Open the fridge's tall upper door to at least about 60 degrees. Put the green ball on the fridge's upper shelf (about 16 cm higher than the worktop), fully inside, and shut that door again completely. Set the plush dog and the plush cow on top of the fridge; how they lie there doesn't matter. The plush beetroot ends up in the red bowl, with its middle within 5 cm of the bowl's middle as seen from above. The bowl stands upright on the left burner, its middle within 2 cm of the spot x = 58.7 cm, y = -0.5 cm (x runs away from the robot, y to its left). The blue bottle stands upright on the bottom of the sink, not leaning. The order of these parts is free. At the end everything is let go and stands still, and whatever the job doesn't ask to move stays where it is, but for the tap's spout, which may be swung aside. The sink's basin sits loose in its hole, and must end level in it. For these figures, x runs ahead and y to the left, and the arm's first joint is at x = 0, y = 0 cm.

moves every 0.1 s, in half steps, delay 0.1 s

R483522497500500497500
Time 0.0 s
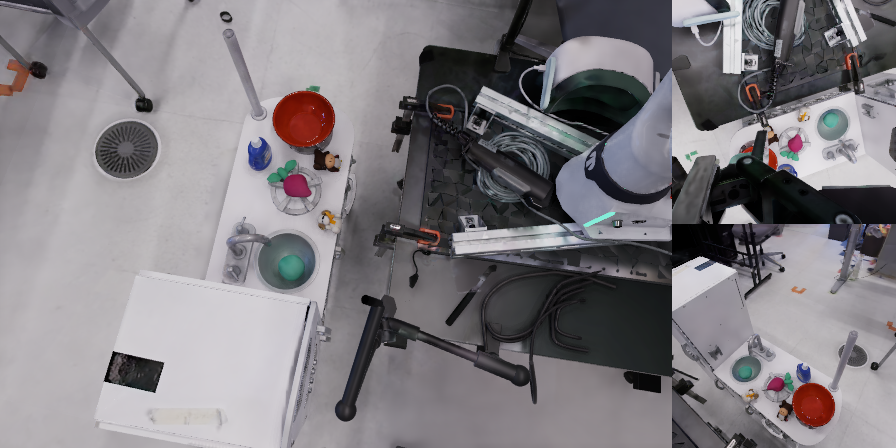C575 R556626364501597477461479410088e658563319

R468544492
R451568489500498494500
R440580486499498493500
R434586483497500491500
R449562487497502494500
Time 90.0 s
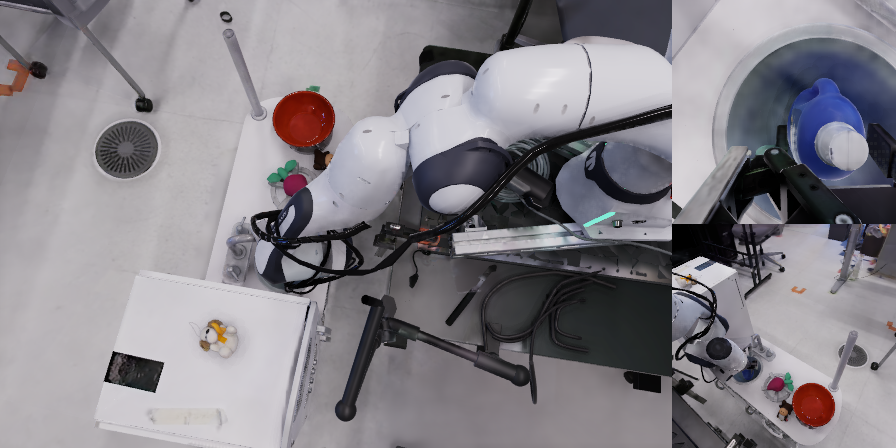C575 R468806312472595483449501586061e537653324

R499498496
hold
hold
hold
hold
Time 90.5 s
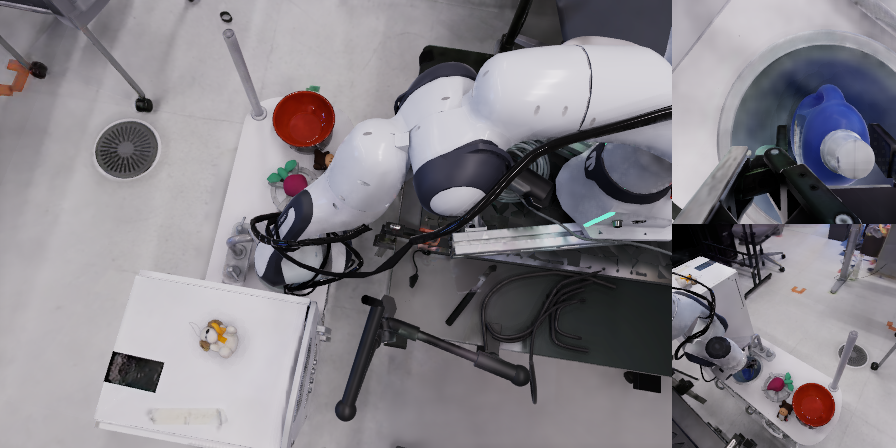C575 R468806311472594483449500586061e537653323

hold
hold
hold
hold
hold
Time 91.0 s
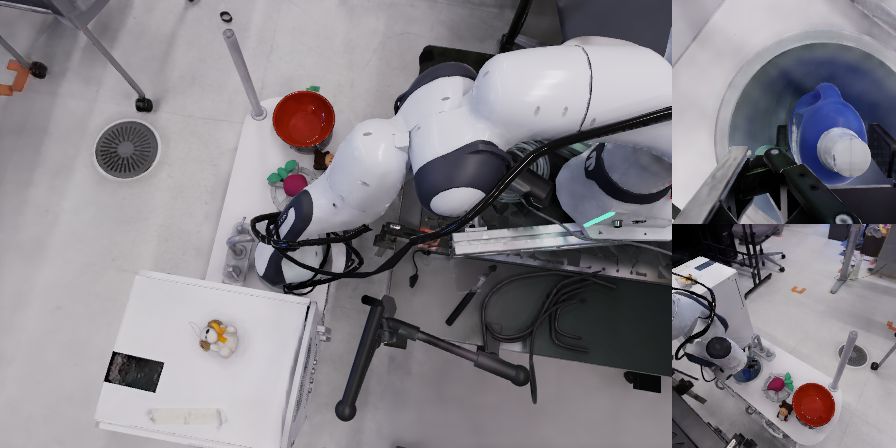C575 R468806311472594483449501586061e537652323

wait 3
R508482503499498499500
R514462506497494497500
R531436512497486500500
R546416519497478503500
R554398539496470507500
R552388561493462510500e533434729
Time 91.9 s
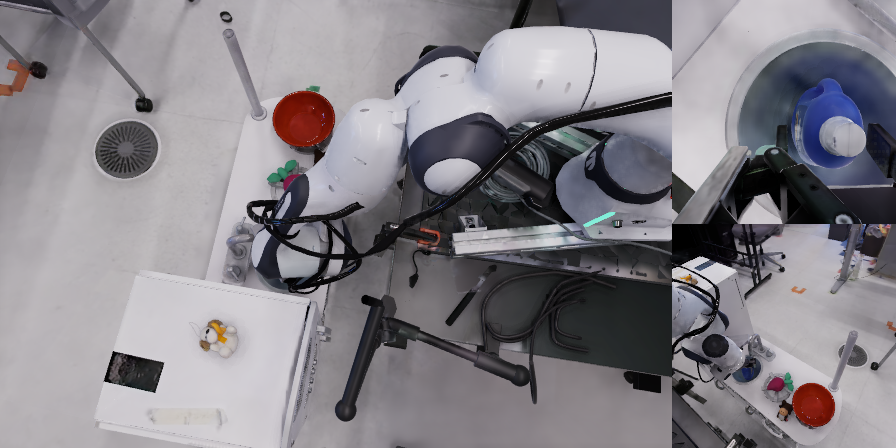C575 R471800311472594482445500583061e537648331

R543388577495454513509
R545394579500448514509
R544402563507444510512
R539408546510440510505e515378536
R527414543514440509509e504376499
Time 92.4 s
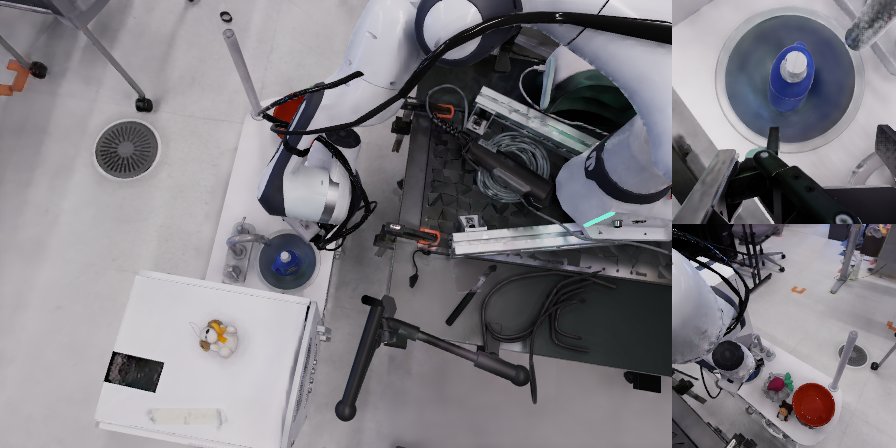C575 R476785327471592473426497568074e542636361

R523420544517440509505
R520428550517440509509
R516434551518442508500
R511440553517442506500e501410460
R507444551518442505500
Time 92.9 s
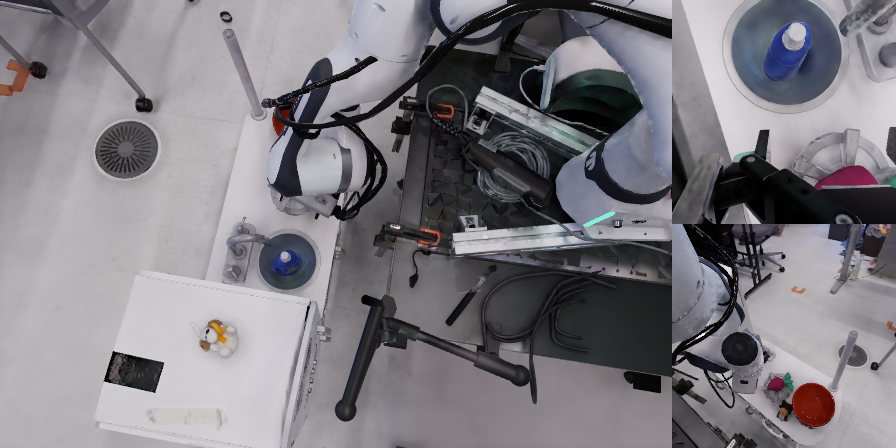C575 R477774336475592472409487540085e543620360

R503448550520442503500
R500450547521442505500
R500458544520442503500
R499464542520442503500
R498472544520442500500
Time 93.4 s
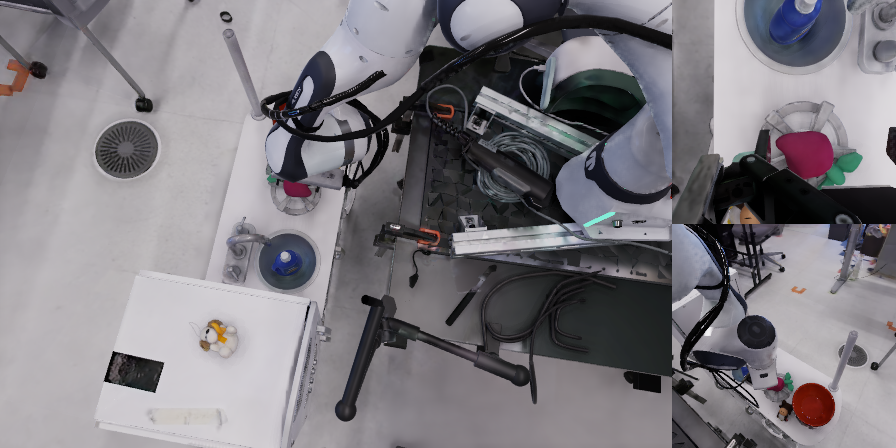C575 R476767347481595475402483508085e542609353

R496480542520442500500
R492492541520442500500
R485502536518442499500
R482522531518446499500
R478534524516452499500
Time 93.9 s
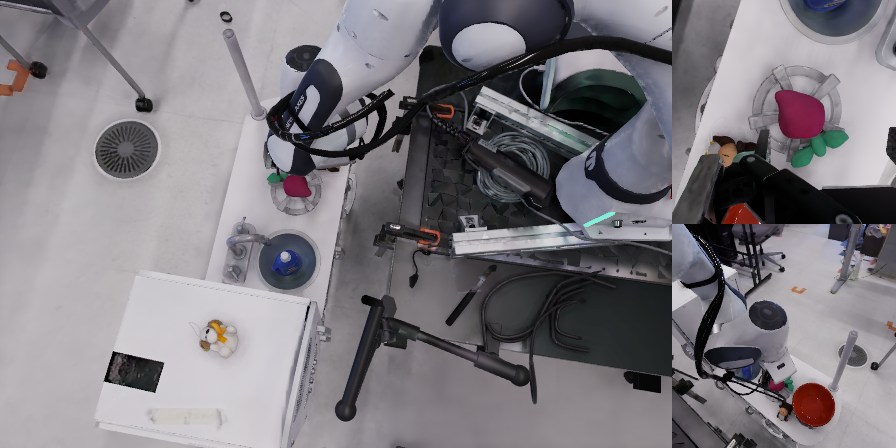C575 R476764355490598483404485475085e541607347

R480544516514458500500
R481544509508468500500
R483544505507474502500
R482540504504480502500
R482538504504482502500
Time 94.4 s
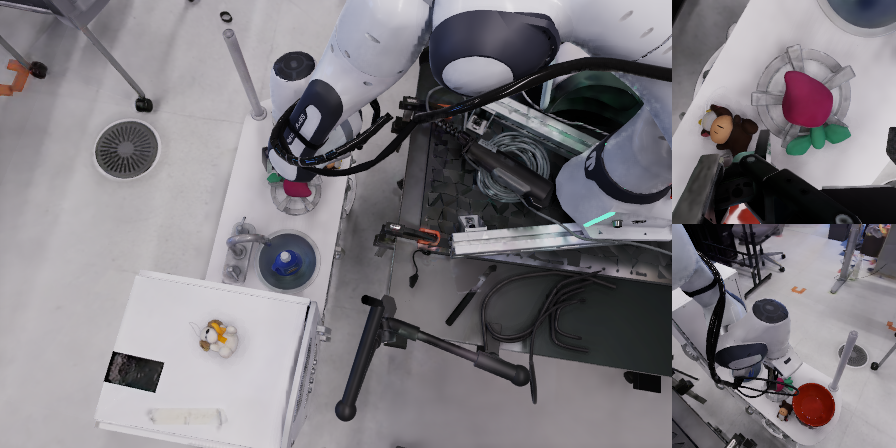C575 R476768358494599488410489458085e539610344

R482536504504482502500
R483536502504482502500
R484536501503482503500
R483532500501484501500
R484526501501486501500
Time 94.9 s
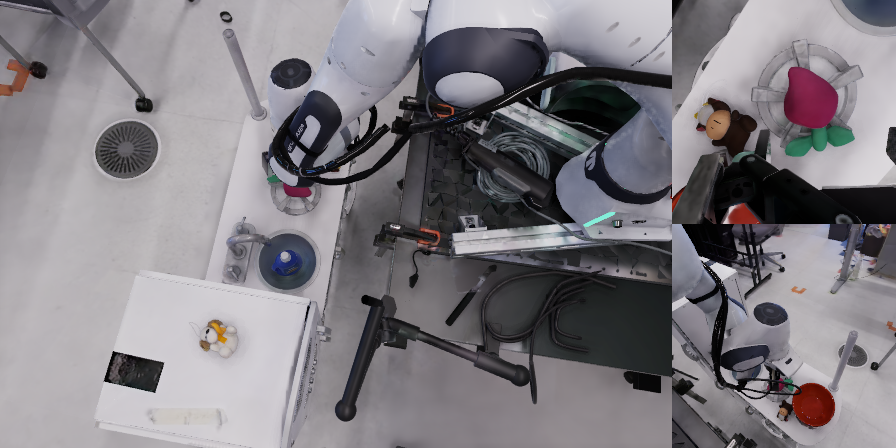C575 R475772358495599490412491453085e538614343

R484520501501488501500
R486516500500490503500
R487514498500490503500
R487514498500490503500
R489512497499492501500
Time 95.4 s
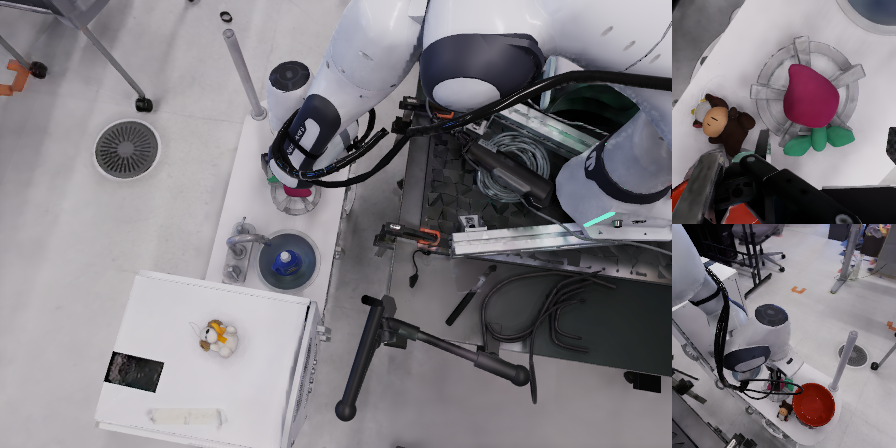C575 R474774359495599491414491450085e538616342

R492510497
R494506497
R497502497
hold
hold
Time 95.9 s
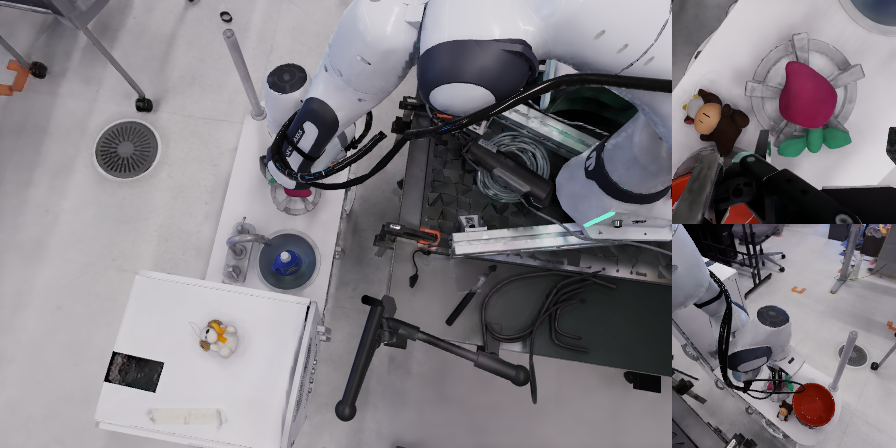C575 R473776359495599491415491447085e537618342

hold
hold
hold
R501496501
hold
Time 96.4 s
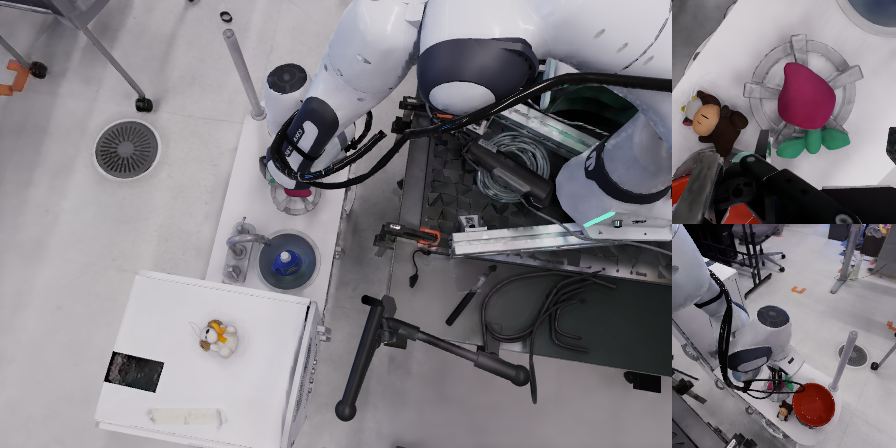C575 R473776358495599490415490448085e537618343

hold
hold
hold
hold
hold
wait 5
